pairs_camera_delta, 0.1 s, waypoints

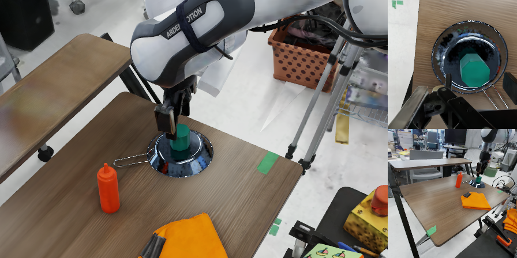R -30 -9 1036, 1 70 71, -34 67 -66, 66. Camera 813, 0 -70 -71

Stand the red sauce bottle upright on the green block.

position x=-40 y=-3 z=-68 rotation rx=+0.2 ry=-0.3 rz=+0.2 grip=+1
